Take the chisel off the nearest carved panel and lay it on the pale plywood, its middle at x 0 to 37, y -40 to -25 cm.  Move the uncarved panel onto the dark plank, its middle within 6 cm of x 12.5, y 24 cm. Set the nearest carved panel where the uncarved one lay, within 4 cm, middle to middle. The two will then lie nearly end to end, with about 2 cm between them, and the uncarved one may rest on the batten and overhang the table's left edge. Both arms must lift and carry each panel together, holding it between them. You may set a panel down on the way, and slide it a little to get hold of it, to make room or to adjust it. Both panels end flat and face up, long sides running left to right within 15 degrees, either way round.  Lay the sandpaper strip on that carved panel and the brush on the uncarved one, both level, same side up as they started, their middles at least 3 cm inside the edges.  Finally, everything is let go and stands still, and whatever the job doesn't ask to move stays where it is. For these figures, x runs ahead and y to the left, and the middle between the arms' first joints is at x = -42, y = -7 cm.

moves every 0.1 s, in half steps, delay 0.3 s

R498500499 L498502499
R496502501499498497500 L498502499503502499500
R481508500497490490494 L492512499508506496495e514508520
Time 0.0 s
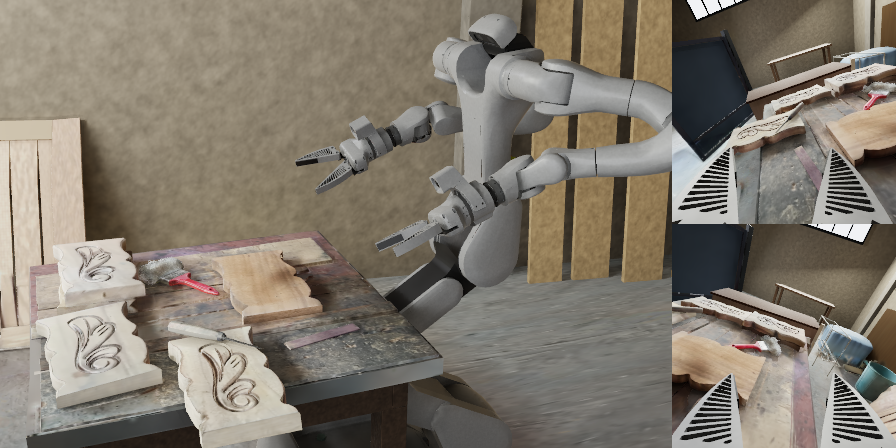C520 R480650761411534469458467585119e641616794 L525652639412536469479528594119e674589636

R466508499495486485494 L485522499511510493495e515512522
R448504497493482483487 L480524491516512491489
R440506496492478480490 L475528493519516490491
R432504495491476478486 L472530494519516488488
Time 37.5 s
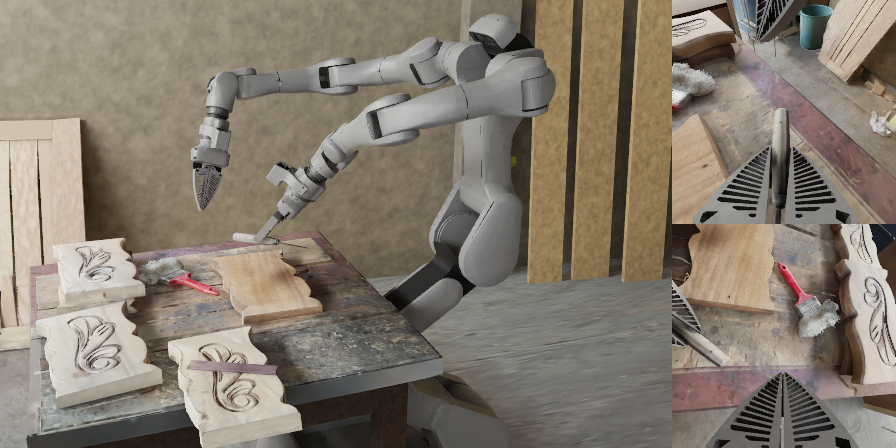C520 R411673763483589458410468469000e507604819 L447692758438576519529500596022e529582676

L501510504e500496513
L501510504e500496513
L494502504
L497506503
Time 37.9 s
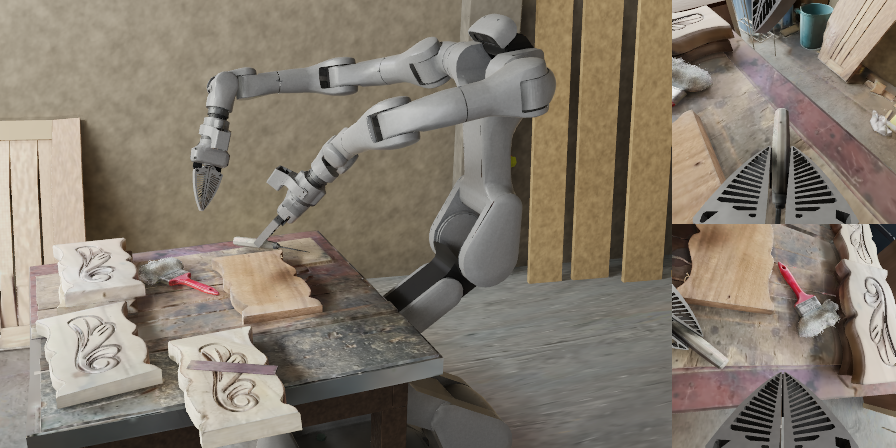C520 R411673763483589458410468469000e507604819 L448696758438576519530500596022e530583677

L499506502503498499526
L501506504503498499526
L501504504502498501522
L501502504
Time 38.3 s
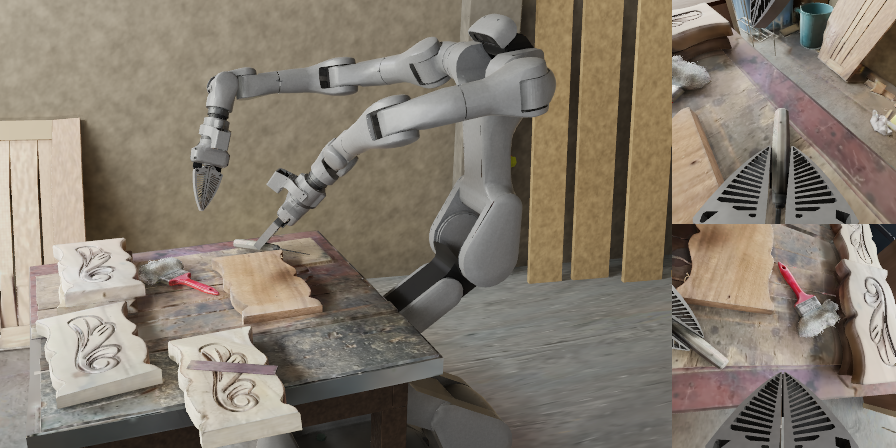C520 R411673763483589458410468469000e507604819 L448696758438576519529500596023e530583679

L501504503
L503504503
hold
hold
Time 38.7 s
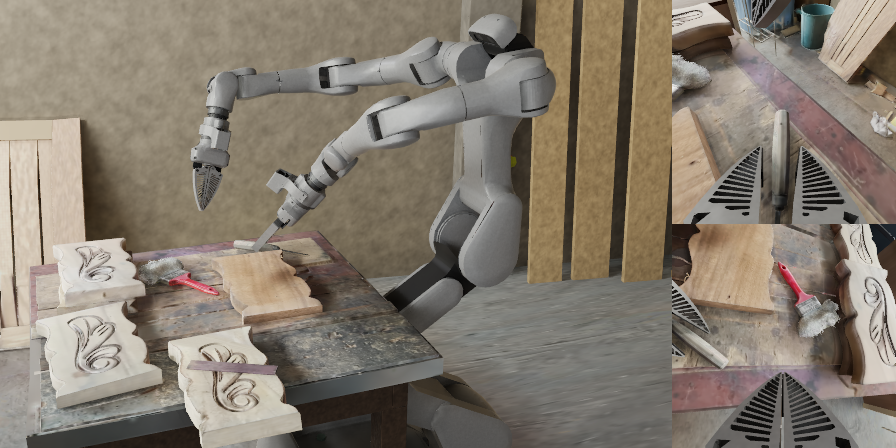C520 R411673763483589458410468469000e507604819 L447697759437576519529500596046e530584679

hold
L500496500
L500494500
L499472497
L496452494
L483438475500504500500
L473434457499506502500
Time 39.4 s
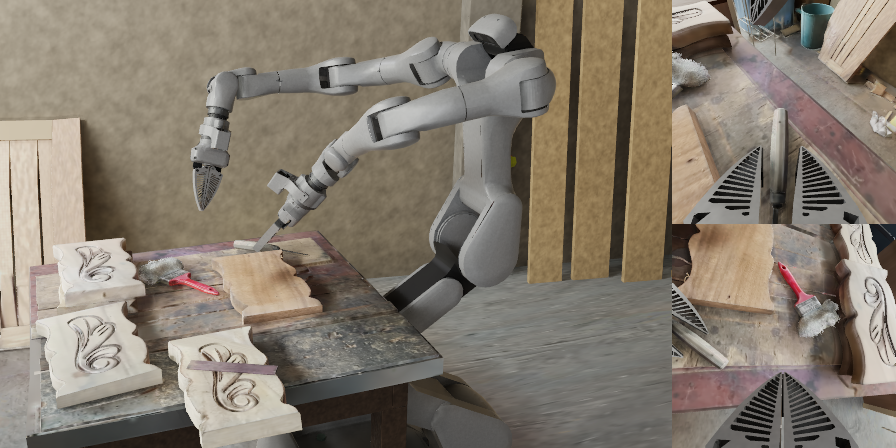C520 R411673763483589458410468469000e507604819 L448696759438576519528499596046e530583678

L463448442499506504500
L461468437499508504500
L462476438499508504500
L462484438499508504500
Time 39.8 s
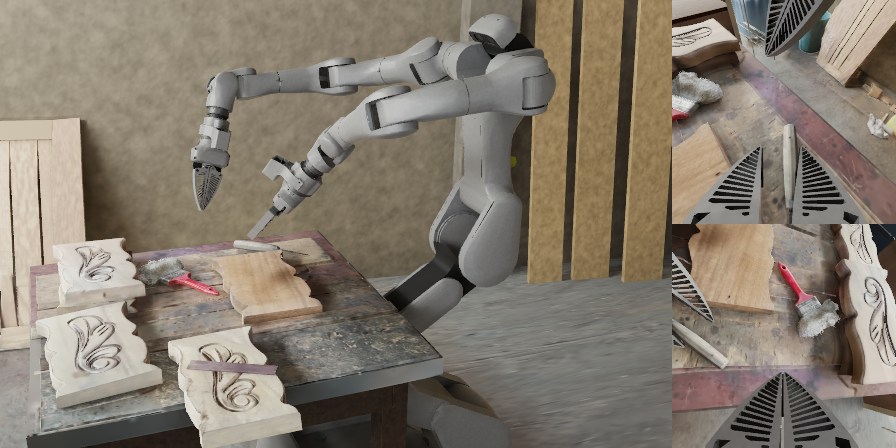C520 R411673763483589458410468469000e507604819 L444684753438575522531499595046e529575671

L461492437499508504500
L458496432499508504500
L455496429499508504500
L455496429499508504500e510502459
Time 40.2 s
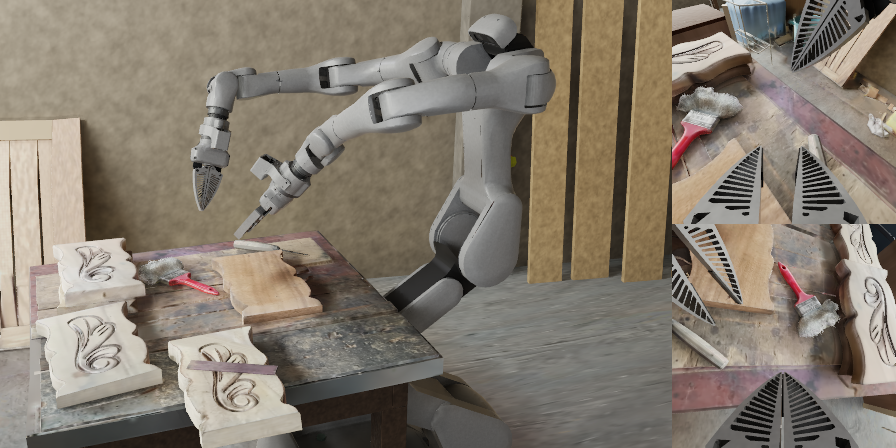C520 R411673763483589458410468469000e507604819 L436682742437574526538500593046e530571662

L457494430499508504500e510506461
L464504428499506502506
L461506429499506502506
L459502430499508504500
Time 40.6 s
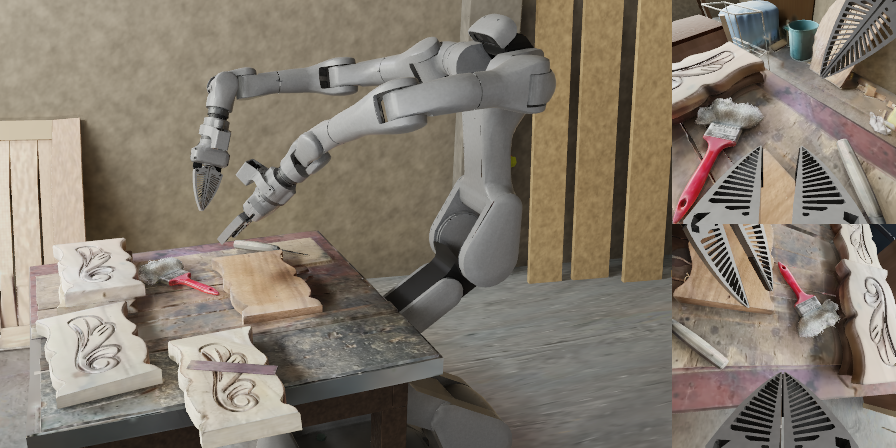C520 R411673763483589458410468469000e507604819 L428681731437572529544502590046e531570657

L459502430499508504500
L461502437501506504500
L464502447e503518491
L474506459499502502500
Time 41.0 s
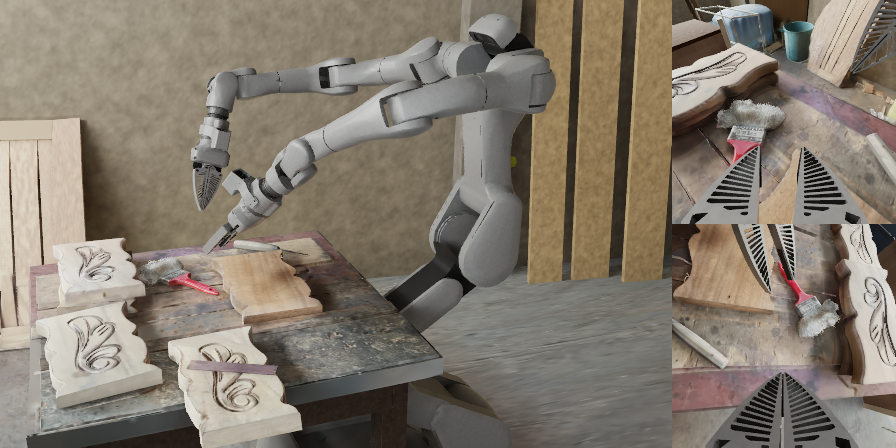C520 R411673763483589458410468469000e507604819 L421683718438571533549503587051e533571652

L486516468
L488516473500502500500
L488512479
L489508483
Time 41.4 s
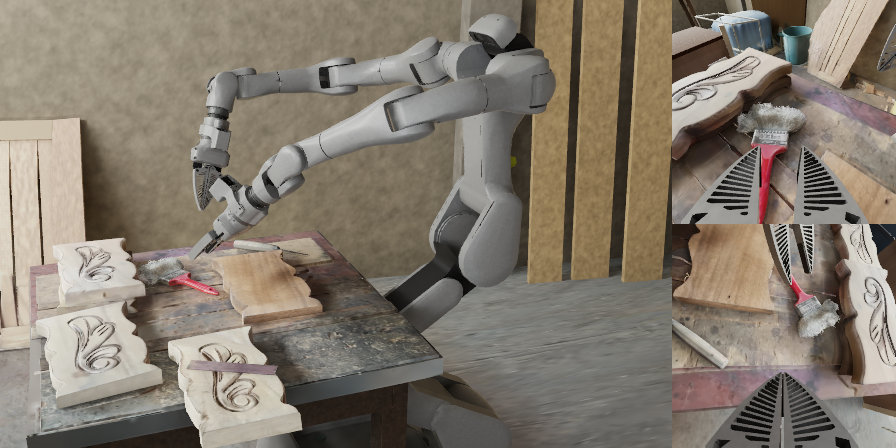C520 R411673763483589458410468469000e507604819 L414683707437569535552504585051e533574651

L491506488
L495506490500502500500
L494504492
L494504492
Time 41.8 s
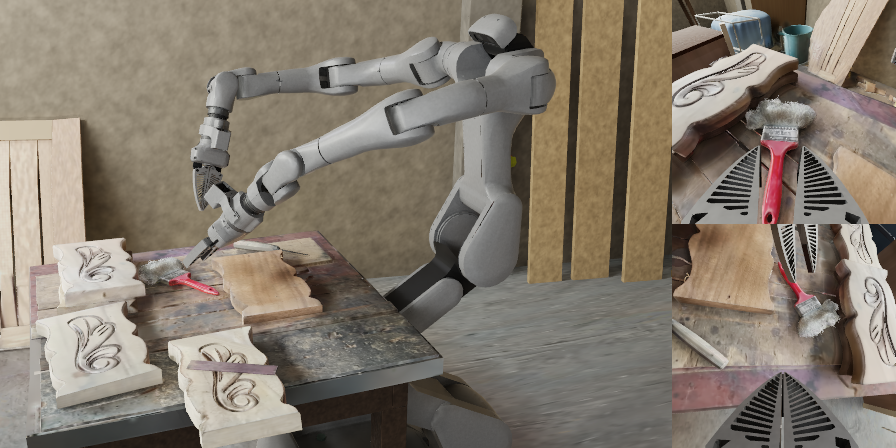C520 R411673763483589458410468469000e507604819 L412685704437569536553504585051e533576652

L497502497
L498504495
L496504494
L496504494
